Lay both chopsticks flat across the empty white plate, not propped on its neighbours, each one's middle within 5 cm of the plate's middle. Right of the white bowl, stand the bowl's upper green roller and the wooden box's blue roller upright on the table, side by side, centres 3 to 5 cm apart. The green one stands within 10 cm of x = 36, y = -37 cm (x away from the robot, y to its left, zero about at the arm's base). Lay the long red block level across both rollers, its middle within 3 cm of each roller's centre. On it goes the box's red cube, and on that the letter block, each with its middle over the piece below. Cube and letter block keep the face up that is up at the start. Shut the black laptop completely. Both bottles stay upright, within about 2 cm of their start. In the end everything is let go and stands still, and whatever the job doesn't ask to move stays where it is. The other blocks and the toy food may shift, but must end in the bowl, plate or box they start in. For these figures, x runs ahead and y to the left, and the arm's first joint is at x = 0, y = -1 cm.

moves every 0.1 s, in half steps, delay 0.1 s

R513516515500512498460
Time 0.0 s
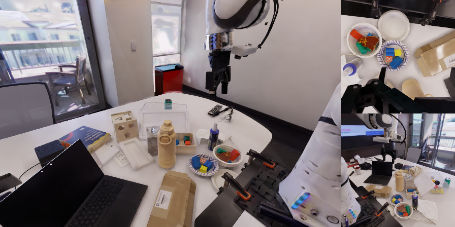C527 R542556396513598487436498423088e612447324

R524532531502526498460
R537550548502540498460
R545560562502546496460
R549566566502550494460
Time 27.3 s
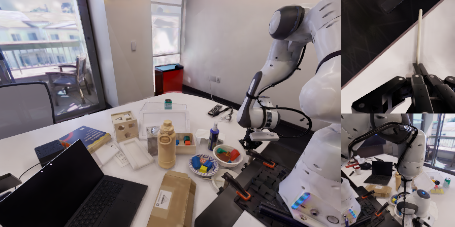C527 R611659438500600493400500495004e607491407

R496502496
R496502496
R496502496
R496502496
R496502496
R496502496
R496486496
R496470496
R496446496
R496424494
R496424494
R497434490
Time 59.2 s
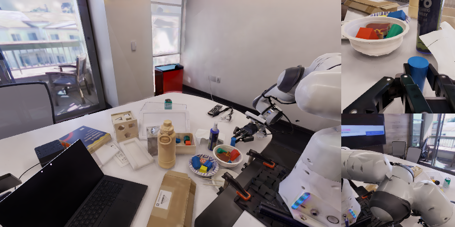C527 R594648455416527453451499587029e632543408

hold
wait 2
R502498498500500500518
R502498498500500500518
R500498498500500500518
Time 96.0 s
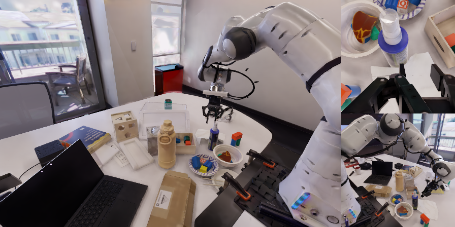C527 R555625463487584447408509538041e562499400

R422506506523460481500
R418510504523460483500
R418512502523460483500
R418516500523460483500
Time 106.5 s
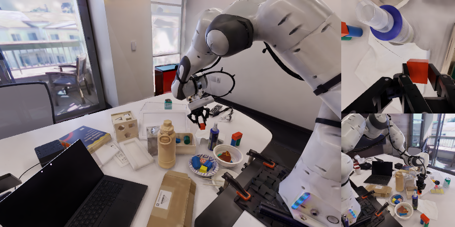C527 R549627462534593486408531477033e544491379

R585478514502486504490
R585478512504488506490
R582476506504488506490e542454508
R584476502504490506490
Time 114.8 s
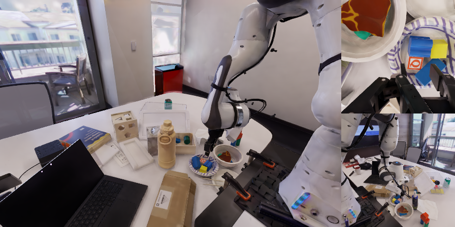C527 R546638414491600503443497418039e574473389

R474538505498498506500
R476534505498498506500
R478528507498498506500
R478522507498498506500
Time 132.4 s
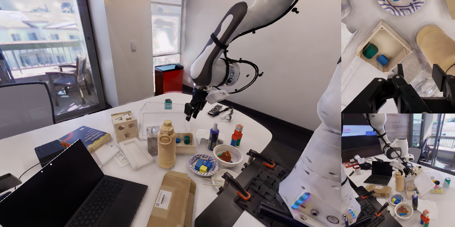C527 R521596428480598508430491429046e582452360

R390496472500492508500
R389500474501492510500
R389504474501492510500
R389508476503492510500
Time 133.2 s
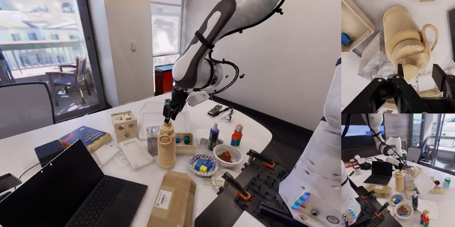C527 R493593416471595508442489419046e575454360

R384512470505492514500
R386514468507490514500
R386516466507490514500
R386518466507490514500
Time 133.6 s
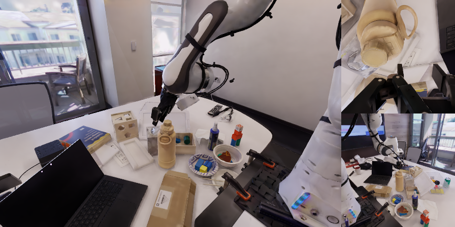C527 R479592410466593509448489415046e570456360

R386518464507490514500e446540531
R386520464507490514500
R386520464505492514500
R388520462505492512500
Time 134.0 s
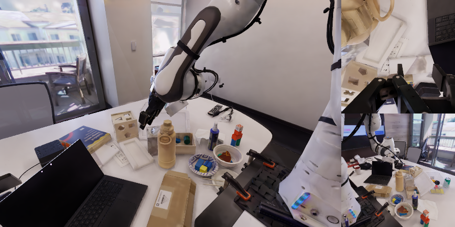C527 R466593404460591510454490412046e565459361

R386520462505492512500
R386518462505492510500
R386520464507494510500
R388520466506494508500
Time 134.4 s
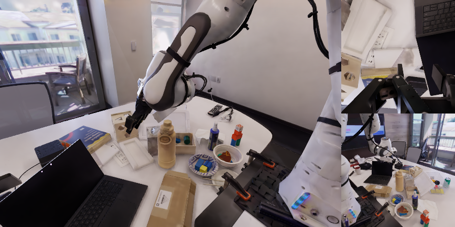C527 R453593396456589510460490409046e558463360

R388522464506494508500
R388522464506494506500
R388522464506496506500
R390524464504496506500
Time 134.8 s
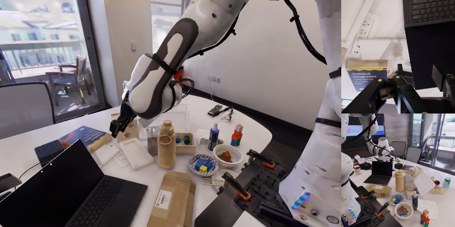C527 R440593390453588511464492407046e550467356

R390524462504496504500
R392526463504496502500
R392528463504496502500
R392528461504496500500
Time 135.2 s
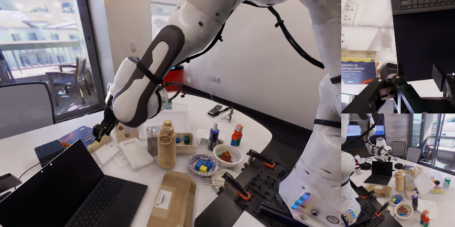C527 R428593384451586511466493406046e544471351

R392528459504496500500
R392530459506496500500
R390530460506496500500
R390530460506496498500
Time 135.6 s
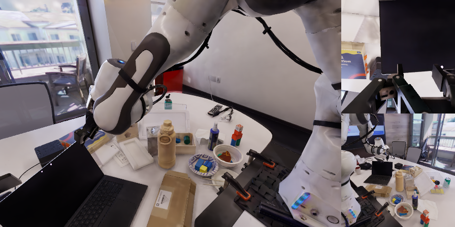C527 R416593377450586512469495405046e538477346

R390530460506496498500
R390530460506498498500
R392532461506498500500
R416532472
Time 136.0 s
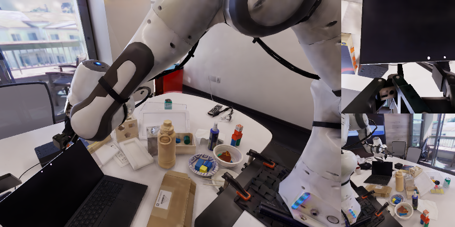C527 R401593370450586512472497404046e532485341

R423534476
R431534480504500498500
R433530479
R443530483504500498500
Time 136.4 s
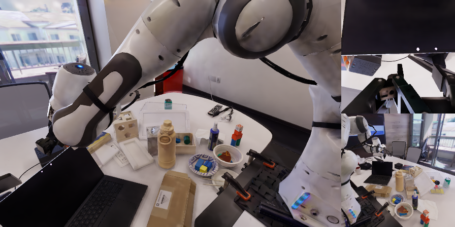C527 R393593366450586512473497404046e528491338

R449530485
R455530486506500498500
R459530488
R463530488
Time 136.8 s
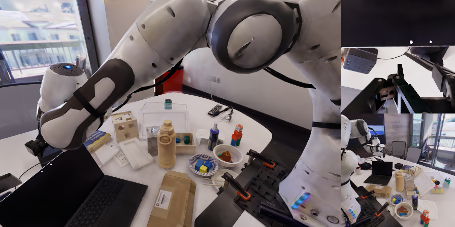C527 R388593364450586512473498404046e526496338

R465530488
R467530488
R467530490
R474530491
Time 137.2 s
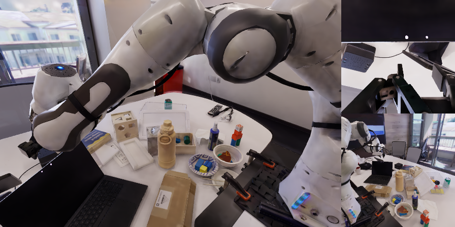C527 R385593362450586512474498404046e524499337

R478530493
R484530495
R488530497
R490528497
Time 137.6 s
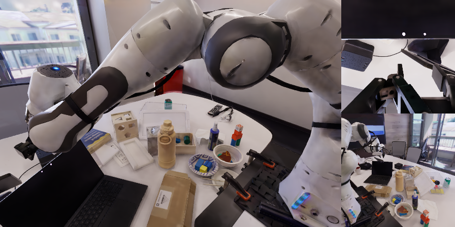C527 R383594362450585512474498404046e524501337

R492528496
R492524496
R492516498
R494508500
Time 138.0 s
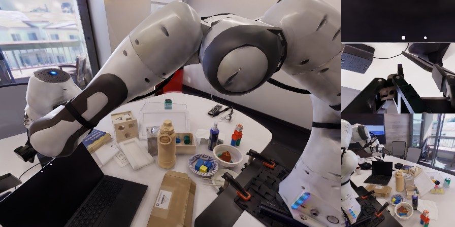C527 R382597361451586514473500404046e523504336

hold
R500496502
R502494500
R504496500
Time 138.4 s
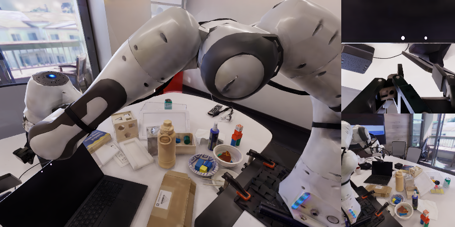C527 R381597361450586514473500404046e522506336

R504498500
R506498500
R504498500
R504498500
R504498500
R504498500
R496518502
R488538505
R478558507
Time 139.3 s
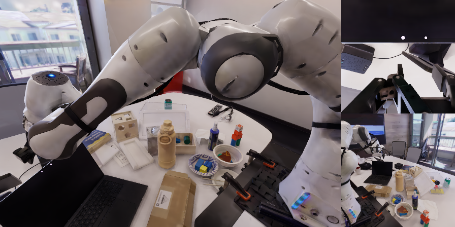C527 R382598361451586514473500404046e522507337

R466574508
R480568503
R496558496498500502500
R519530487498500500500
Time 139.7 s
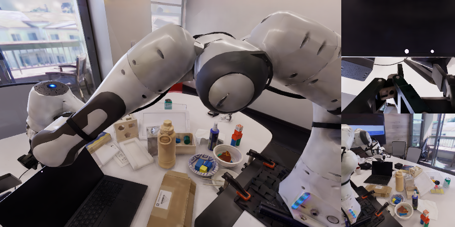C527 R381606362453587514473501404046e521512337

R537506480496498498500
R563500473496500492500
R584496468493500486500
R604496463493498482500
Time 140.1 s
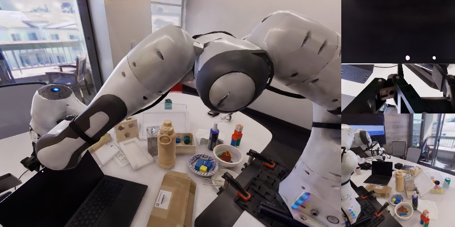C527 R383607362453587514472501404046e521510337

R616498458493498480500
R624504456493498478500
R630510455491498478500
R632518453491498476500
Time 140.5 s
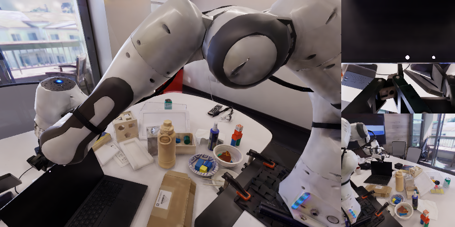C527 R395604359459590513472501404046e525498335

R634526453491498476500
R632532453493496476500
R630536455493496476500
R624536460493496476500
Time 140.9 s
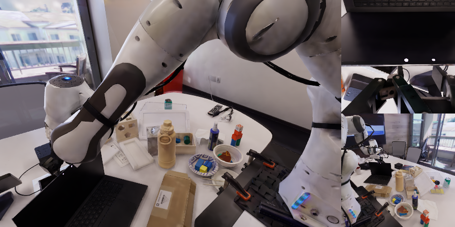C527 R407606355466594510472501404046e529489334

R620536462493498478500
R614536464493498480500
R608538466493498482500
R604542467493498484500
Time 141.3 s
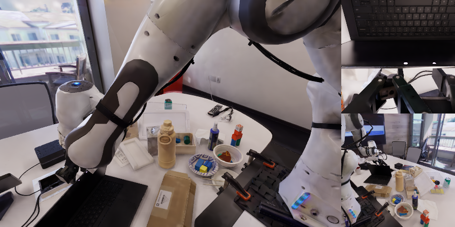C527 R422612351476597508472501404046e532484332

R599544469493498488500
R593550469496498492500
R585552472
R577556474498498498500
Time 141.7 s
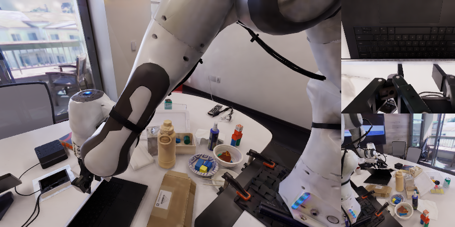C527 R433618348482598506473501404046e533481332

R573560476
R565564477496500500500
R557568479
R547576482496502500500
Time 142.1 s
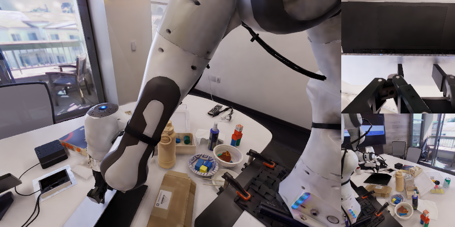C527 R445627344485599506474502403046e533482331

R541582484
R531588488
R525590489496504502500
R514568493
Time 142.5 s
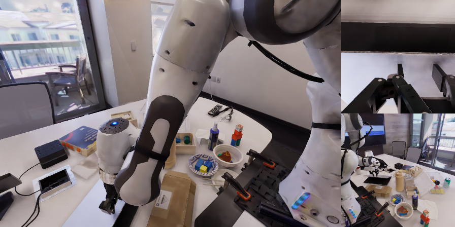C527 R451637342487599505474502403046e531485331

R506562496496504504500
R498556496496504504500
R492548496496504506500
R488548497496504506500
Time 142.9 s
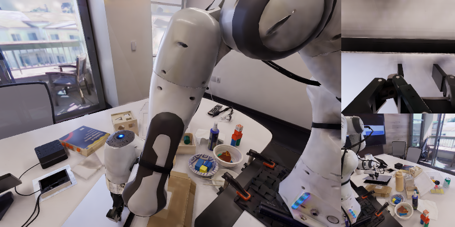C527 R455646342489599505474502403046e528491331

R486546499496504506500
R486544499496504506500
R484538499496504506500
R482534499496504506500
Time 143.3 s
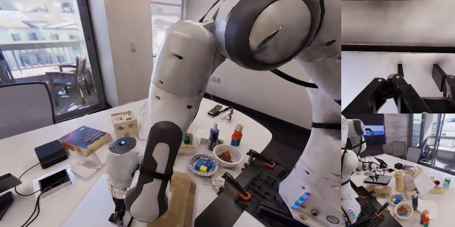C527 R456650341489599505474502403046e526494331

R482532499498504506500
R482532499498504506500
R482532499498504506500
R482528499496504506500
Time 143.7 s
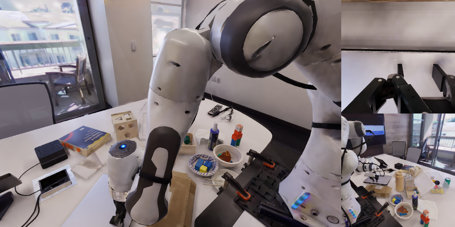C527 R456653341490599505474502403046e525497331

R482522499496504508500
R480516499496504508500
R482512499498504508500
R482510499498504506500
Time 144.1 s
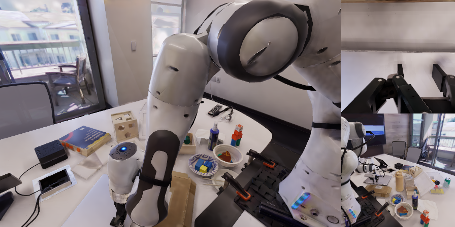C527 R456655341490599505474502403046e525498332

R482510499498504506500
R484510501498502506500
R490510501
R494506502
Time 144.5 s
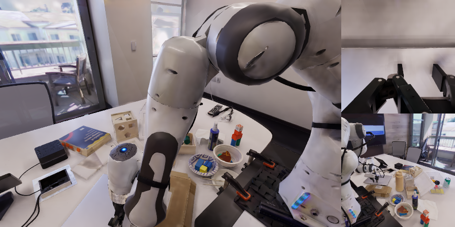C527 R454655341487599504472501404046e524499331

R498504502
R500504502
R502504502
R502504502
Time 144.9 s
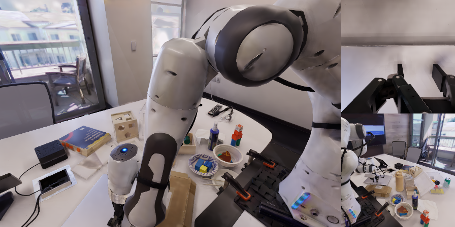C527 R453655341486599504472500404046e524500332

R502504502
R502504502
R502504502
R502504502
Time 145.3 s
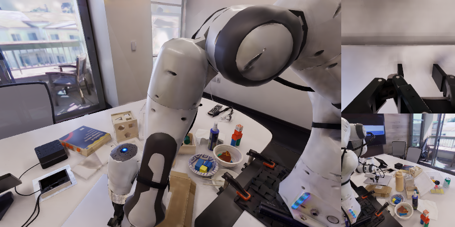C527 R453655341486599504473500404046e524499332

R504504502
R504504502
R504480502
R504458502
R504430500
R504404500
R510386499
R522376501
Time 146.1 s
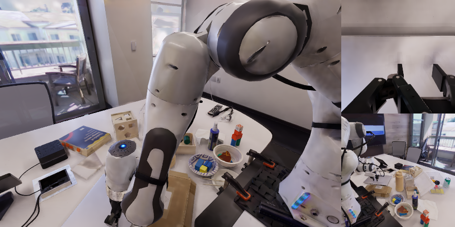C527 R450651341484599504473499404046e525496332

R530378502500500492500
R536382502502500492500
R538412502502500492500
R538438500502500492500
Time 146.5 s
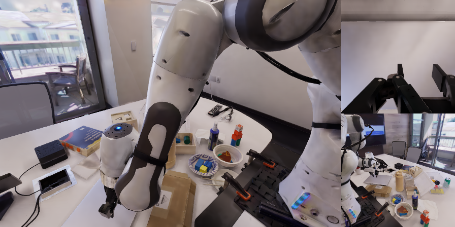C527 R449637341484599503473498404046e530487332

R538462500502500492500
R534476500504500494500
R532478500504500494500
R528478501504500494500
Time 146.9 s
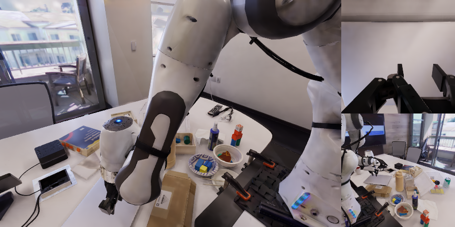C527 R451634341485599503473498404046e532483332

R522476499
R516478499
R508486500
R504494502
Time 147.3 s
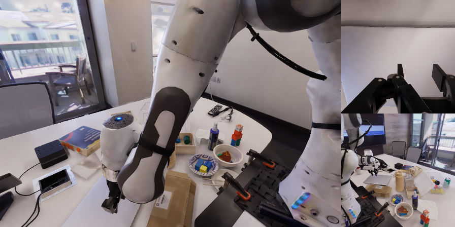C527 R454631341487599504474500404046e534480331

hold
R498506502
R496508500
R494506500
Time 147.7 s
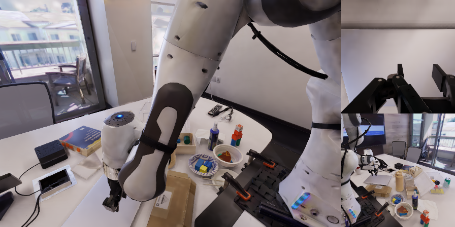C527 R454630341487599504472500404046e535479330

R494506500
R494506500
R494506500
R494506500
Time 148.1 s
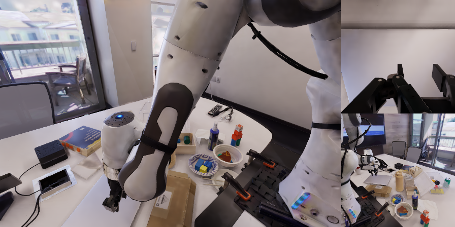C527 R454630341487599504473500404046e535479330

R494506500
R494506500
R492504500
R492502500
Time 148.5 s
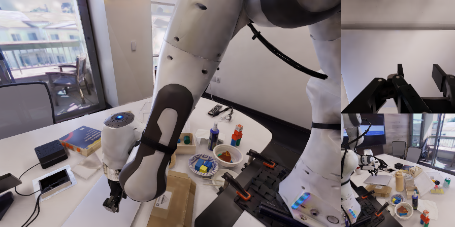C527 R454631341488599504473501404046e535480330

R494500500
hold
hold
hold
